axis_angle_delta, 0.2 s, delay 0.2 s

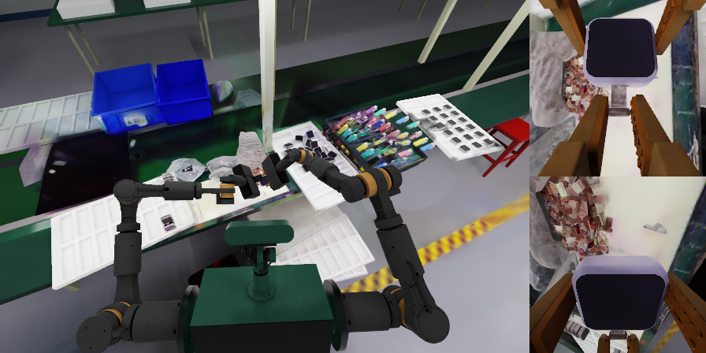R 575 -34 114, 27 38 -89, -85 -34 -40, 47. L 552 13 125, 51 -34 -79, -85 -35 -40, 12. Camera -97 -4 1001, 62 -2 -79, -4 -100 0

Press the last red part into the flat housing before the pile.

right position: -0.4 0.2 -0.2; rotation: 0.33 0.87 0.37 0.8; gripper: 3.5
left position: -0.2 -0.1 -0.1; rotation: -0.71 -0.61 -0.36 0.2; gripper: 0.0
